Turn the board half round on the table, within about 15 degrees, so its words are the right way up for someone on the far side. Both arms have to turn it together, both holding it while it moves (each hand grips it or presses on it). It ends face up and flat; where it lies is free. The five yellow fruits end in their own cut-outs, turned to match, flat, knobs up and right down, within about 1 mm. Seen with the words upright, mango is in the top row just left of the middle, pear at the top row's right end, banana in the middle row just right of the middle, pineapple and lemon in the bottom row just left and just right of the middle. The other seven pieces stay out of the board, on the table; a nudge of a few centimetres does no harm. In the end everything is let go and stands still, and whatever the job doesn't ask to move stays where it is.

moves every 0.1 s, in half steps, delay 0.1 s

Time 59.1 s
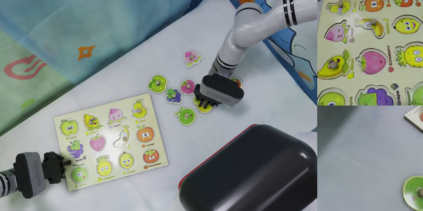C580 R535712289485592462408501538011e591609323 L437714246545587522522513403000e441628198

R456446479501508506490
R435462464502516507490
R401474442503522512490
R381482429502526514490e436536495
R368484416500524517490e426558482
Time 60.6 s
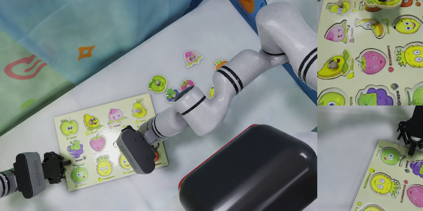C580 R479701257451585480443486581011e559629308 L437714246545587522522513403000e441628198

R495494494
R496494492
R496494492
R498496493
R499496494
R500498497
hold
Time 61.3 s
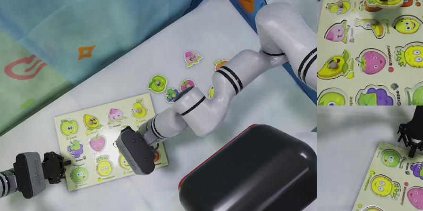C580 R478700257451585480442486581011e558629307 L437714246545587522522513403000e441628198

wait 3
R490502493 L502500501
R481506486 L503500500
R449520457500498500490
R422530434
R423534425 L500502500
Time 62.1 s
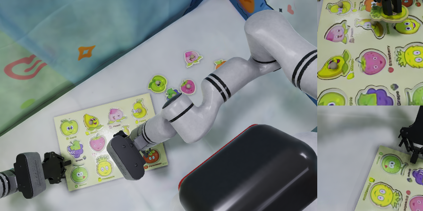C580 R469704251451585480443486581011e552630302 L437714246545587522522514403000e441628198

R436538432499494502490 L498504499
R466532462e458486466 L497506500
R488520479e473480492 L496508499
R498516499 L496508499
R498514506 L496508499
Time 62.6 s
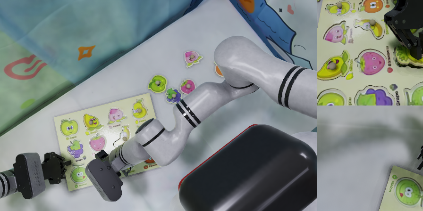C580 R460711242451584478441486579011e541629292 L437714246546586522522513403000e440627199

R504510501 L496508499
R510508497e491484508 L496508499
R512508497e492482511 L496508499
R513504500 L496508499
R511504498501500496490 L496508499
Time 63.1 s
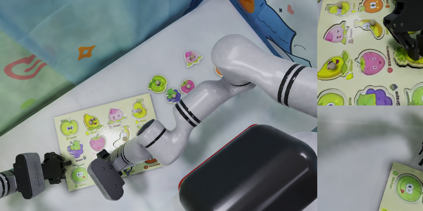C580 R461712242451584479441486579011e539626293 L437714246546586522522513403000e440627199

R508506499499500492490 L496508499
R507508498498500483490e466464492 L496508499
R507510498497502478490e458456483 L496508499
R507510498497498480490 L496508499
R508508499498496486490 L496508499
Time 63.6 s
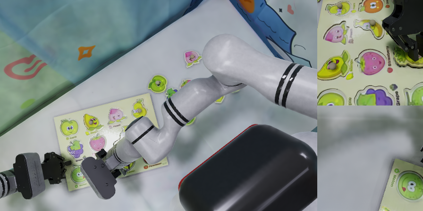C580 R461713242461589476439494579011e534621291 L437714246546586522522513403000e440627199

R508508499499492492490 L496508499
R508506499501488496490 L496508499
R506504499501494496490e488484496 L496506499
R503504500500498497490e486482495 L496506499
R503500500501498498514 L499502502
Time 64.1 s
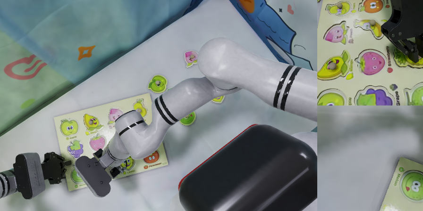C580 R461714242465590474434496575011e531619289 L437714246546586522522513403000e440627199

R504498498501498498514 L500498503
R504498498501500498511
hold
hold
R502500504
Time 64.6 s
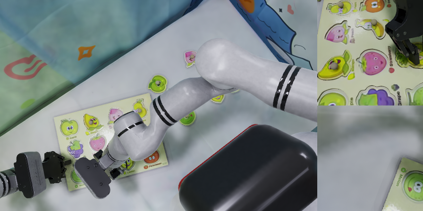C580 R462713241466590474434497575023e530617289 L437714247545587522522514403000e441628198

hold
hold
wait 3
R500494500
R500486500
R500470503
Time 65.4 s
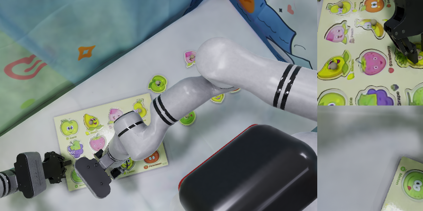C580 R462712242466591475434497575023e531616291 L437714246545587522522513403000e441628198

R502458504
R525466526502494501500
R550480547504490498500
R581494578506490495500e547474577
R599496588508486496500
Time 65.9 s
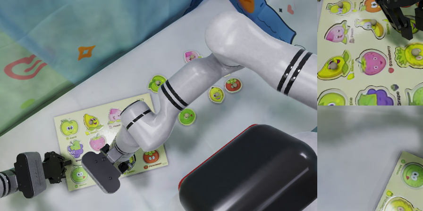C580 R473706248469592474429496570023e537610301 L437714246545587522522513403000e441628198

R609498598509486494500
R606496599508486496500
R609496598506486495500e606496569
R610496597506488495500e616500559
R611498595506488492500
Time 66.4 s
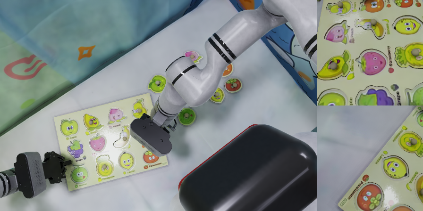C580 R501705271477594476418495557023e558605319 L437714246545587522522513403000e441628198

R614496595506486492500
R614496595505488494500e615478526
R614498592505488494500e618484516
R616498592506490492500
R615496590506490492500
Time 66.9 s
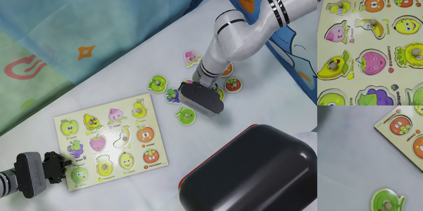C580 R529704294486597479410497543023e584600325 L437714246545587522522513403000e441628198

R605496586505490494500
R598496583502490494500
R567496557501496496500e554492488
R541498533502502497500e534500491
R517500510
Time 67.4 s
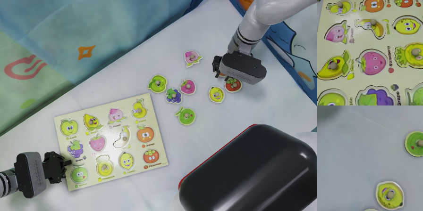C580 R549703310492598480406499535023e599594324 L437714246545587522522513403000e441628198

R506500505
hold
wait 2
R496504492
R495506486
R489520462500496500500
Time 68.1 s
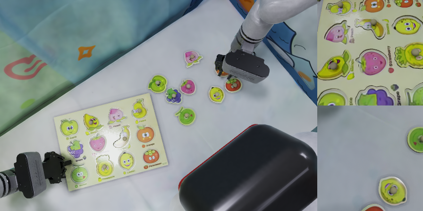C580 R550704310492598481406499535023e599595324 L437714246545587522522513403000e441628198

R483534442
R479540437499494502500
R479542447499494502500
R488534469
R494524485e500536493
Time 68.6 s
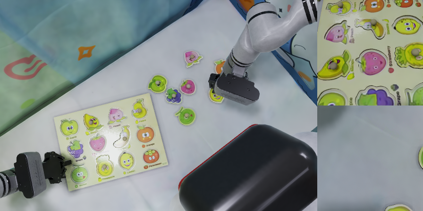C580 R546713298493598481405500532023e595602324 L437714246545587522522513403000e441628198

R498518499e509528492
R501514496
R501508498
R500504500
R500504500500500500477
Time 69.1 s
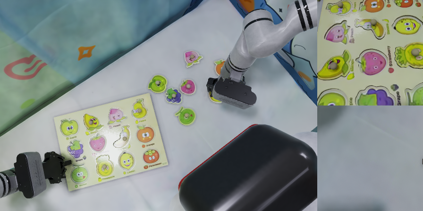C580 R546715298493598481405500532023e595606323 L437714246545587522522513403000e441628198

R500504500500500500477
R502504501500500500487
R502502501500500500490
R502502501500500500490
R502502501500500500490
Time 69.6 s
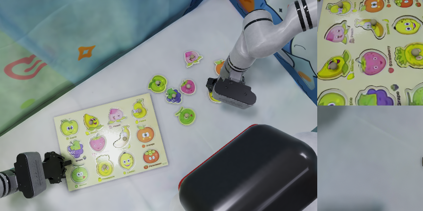C580 R546715298493598481405499532011e596606323 L437714246545587522522513403000e441628198

R502494501
R502486501
R497462498
R491442498
R463450483500504503490
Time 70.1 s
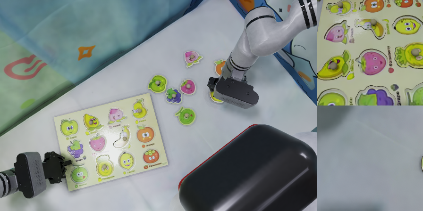C580 R546709297493598480405500532011e594605324 L437714246545587522522513403000e441628198

R441466469501508506490
R405480444500506510490
R384488431500508510490e416552495
R371488419499506512490e404562486
R374490418499506512490
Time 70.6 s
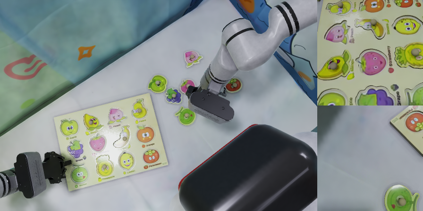C580 R526704286486597482409495541011e582607324 L437714246545587522522513403000e441628198

R375492420499508512490
R374490418498508513490
R381490422499506512490
R386490425499506512490
R417492443498504509490e437526453
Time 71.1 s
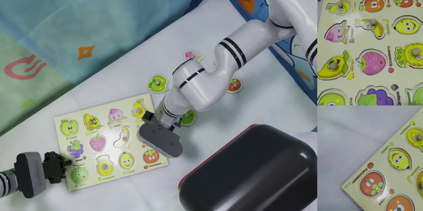C580 R492702267474595483415486551011e557617315 L437714246545587522522513403000e441628198

R445494459499502504490e462520464
R479500482
R493498490
hold
hold
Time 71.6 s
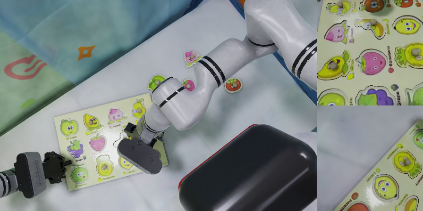C580 R486701262472594483416484552011e549620308 L437714246545587522522513403000e441628198

hold
R494502491
R490506483
R477520458
R466532435500498500490
R467538428 L498502499
R472540437 L498504499
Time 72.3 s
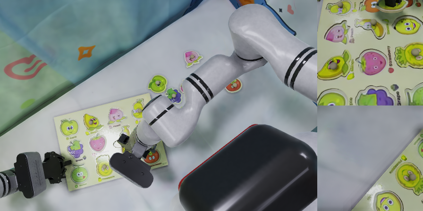C580 R480707251472594483416484551011e543622302 L437714246545587522522513403000e441628198

R485532464 L496506499
R496522482e484490491 L494508498
R498516499e489482504 L496508499
R498512503 L496508499
R502508504 L494508498
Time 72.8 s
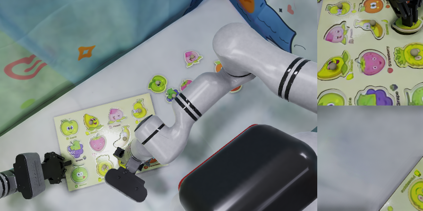C580 R478712247472594483415484551011e539623296 L437714246546586522522513403000e440627199

R506508502 L494508498
R510506500e497486510 L496508499
R514504501e496482515 L496508499
R513502502 L494508498
R509502502500498497490 L494508498
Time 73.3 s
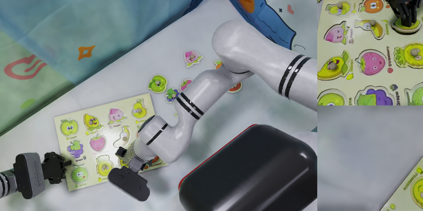C580 R479713247471594483416483551011e537621297 L437714246546586522522513403000e440627199

R507504500500498490490 L494508498
R506506502500500483490 L494508498
R506508502500500480490e466474475 L494508498
R507508500500500480490e464474471 L494508498
R504506501501500486490 L496506499
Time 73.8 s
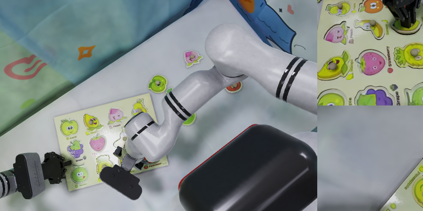C580 R479714247482597482414493550011e534618294 L437714246546586522522514403000e440627199

R503504500502500491490 L496506499
R503500500502500494514 L497502500
R503498500501500498514 L500498503
R503498500500500500512
Re494486501
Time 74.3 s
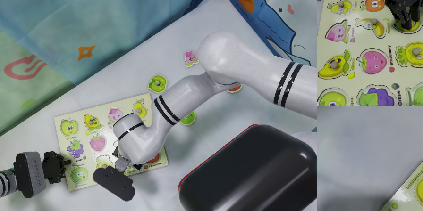C580 R479714246486597482413496550023e531616291 L437714247544587522522514403000e441628198

R499500504e494486501
hold
hold
hold
hold
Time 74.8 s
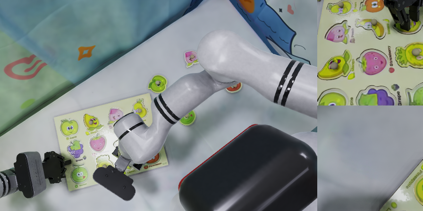C580 R479714247486597482414496550024e530615291 L437714247545587522522514403000e441628198

hold
hold
hold
R500492500 L500492500
R500486500 L500484500
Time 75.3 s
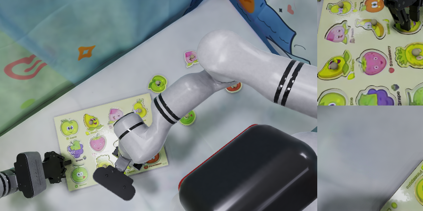C580 R479713247486597482414496550024e530614291 L437713246545587522522513403000e441628197

R501470498500502497500 L497468500
R501456498 L497454500502500501500
R515466496502520494510 L492464511509518512500
R532484497504540488510e488470496 L487482520514534521500
R557496490510562480507e480472480 L480496540520560537534
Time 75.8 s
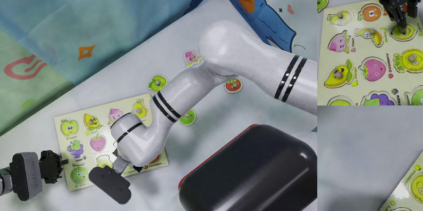C580 R483707246489598485423501564032e528609291 L437706248541589521509519402000e440627196

R572498487515584476500 L474500555524580548534
R570502483514572481500 L474498565522592551527
R561504485514558485500 L472498564518598553507
R535502493509534492500 L471496568510598550500
R515500494504510498500 L473498567504596548500
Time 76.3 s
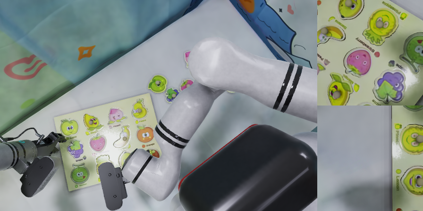C580 R498707244500600500473500596034e525606286 L430707261513598513426518436034e440625202

R502498497e493484492 L479494559503578537500
R502500497e492480491 L487496545498558526500
L491496526499530514500
L498496516501510506500
L498498503
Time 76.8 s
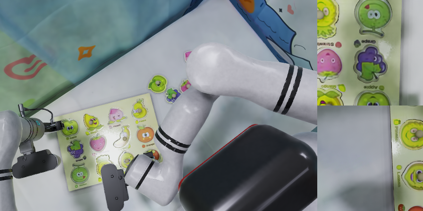C580 R498707244499600501474499597034e524604285 L426707270497599510404500473034e440623211

hold
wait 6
R502502501 L500502503
R502504501500498500500 L500504503
R505512504500496500500 L503512502
R506520505 L506518502
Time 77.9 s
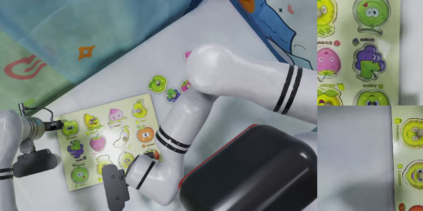C580 R498708244499600500473499596034e524604284 L426707271497599510403500474034e441623211

R506528502500496500500 L506528502
R503532500e500512490 L503534500
R503532500e500512490 L502530497
R501526498 L502526497
R500516497 L501518498
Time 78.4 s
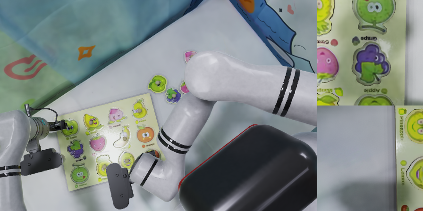C580 R499715244499600500472499596034e524607284 L427714271497599510403500474034e442625212

R500508500 L502510497
R500506500498500499485 L501506498500500500485
R500508500498500499485 L501508498500500500485
R500506497500502500490 L501506496500500500490
R502504494 L499504494
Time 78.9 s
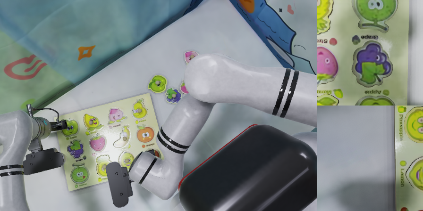C580 R499716245499600501472499596021e524608283 L427715272497599511403500475019e443626212

R502504494498500499479 L499504494498498499481
R502504494498500499480 L499504494498498499481
R501500498500500500488 L502500497498500499486
R501496498500498500488 L502498497498500499486
R501494498500498500488 L502496497498500499486
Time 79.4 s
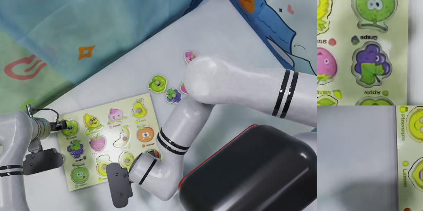C580 R499716244500600500472500596013e524608283 L427715271497599511403500474015e443626212

R500494500 L501494498
R497494500 L500494500
R497496500 L499494504
L502496504
L502496504
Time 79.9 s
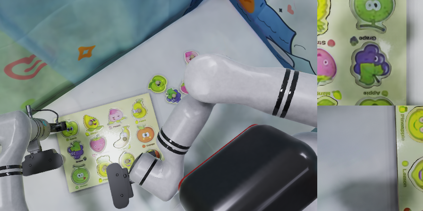C580 R500715244500600500472500596013e524608284 L427714270497600510403500474015e443626212

L502496504
L502498504
L502498504
L500498503
hold
R499498502500498500490 L501498498502498501490
R502498504500494500490 L501498496500494500490
R511498518499480502490 L499500472500482500490
R518500533499468502490 L496500452500468500490
R519500554499452502490 L501502426500452500490
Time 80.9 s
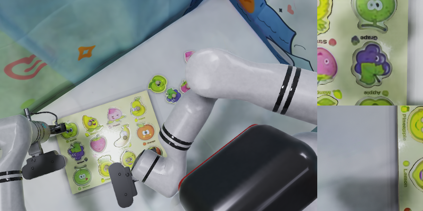C580 R502715248500600501459499591013e526607288 L427714266496599510408500462015e443627206

R519500572499442502490 L505502406500440500490
R511500583497436500490e546508572 L520504396501434498490
R501500586497434500490e553518569 L530504393500432500490
R489502584497436500490 L548504399500432500490
R482500584499434502490 L559504404501432498490
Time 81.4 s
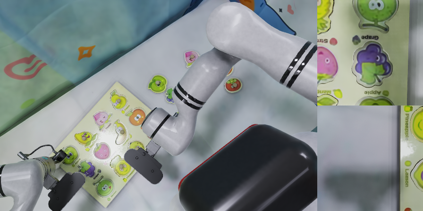C580 R504714269500600501413500550014e534606301 L432713241490599505447499415015e448635186

R467500581499436502490 L572504414501432498490
R458502573497436500490e522524514 L581504421498430499490
R448502563498436499490e510534497 L589504434498432499490
R448506553498438499490 L596504444501434498490
R450504537498446499490 L589504461501442498490
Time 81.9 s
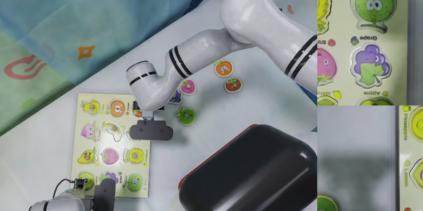C580 R492714289499600501401499487014e537608304 L453713222489599499508500400015e463644174

R452502527500454497490 L578504473500450500490
R467506511500470497490 L552506484498466499490
R483510500498484499490 L531508488498480499490e496496495
R495508496498492499490 L512506494500490500490e469486492
R501504496
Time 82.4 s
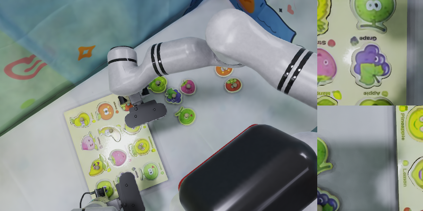C580 R484715294499600500407499462013e533611298 L465715219491600496536500407015e473648172

R502500497498500499514 L497498498499502502514
R502498497498500499512 L498496499499502502510
R502498497500502500509 L500496500499500502508e477490500
Le477490498
R503502502
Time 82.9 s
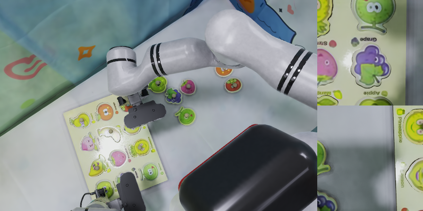C580 R484714292499600500407499463024e532611297 L465714218490599496535499406024e469646172

R505504504
R505504504
R504502501
hold
hold
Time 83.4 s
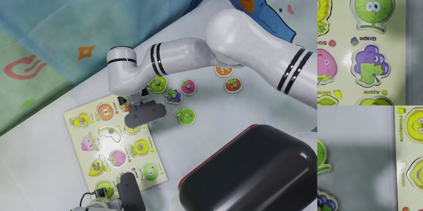C580 R484715293499600500407499463024e533610298 L465714218490599496535499406024e467646172

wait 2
R500492500 L500494500
R500484500 L500486500
R499466502 L497470500
R497450500 L497456500500502500500e464488515
R500460490500520500500 L488468519500522497500e444478525
R503478480500540500500 L475484531497542498500
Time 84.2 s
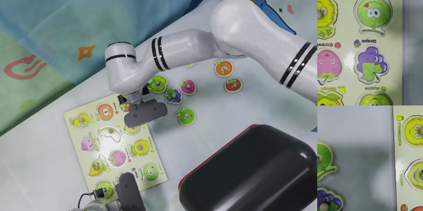C580 R485708292500600500405500470024e533606301 L465707220491600496529499404024e461643176

R511492458498568499500 L456494562496570495517
R518496449498592499500 L448498583496594492517
R523498440498600499500 L439496599498604493511
R523498440498604499500 L439496602498606493500
R521500438498604496500 L439496602500604493500
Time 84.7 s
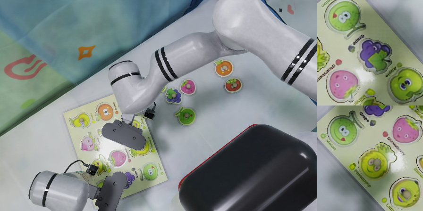C580 R490707278501600498415502553024e533605301 L453707240496600497447496415040e445633190

R521500438498604496500e499518492 L443496597502602494500
R525500434499602494510e498524489 L454496575504578495500
R526500432499604494510 L467496558502554497500
R524500431499604494507 L484498528501528498500
R523500432499604494500 L495498514500508500500
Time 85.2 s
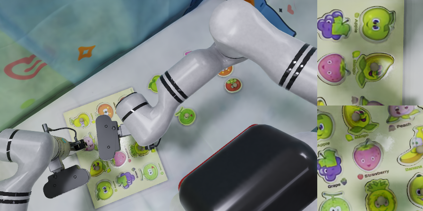C580 R496707263502600496502504600033e533609299 L443707256500600500407500463040e438623203

R523498432499604494500
R523498432499602494500
R523500432498598493500
R523500435499596492500
R517500450500570493500
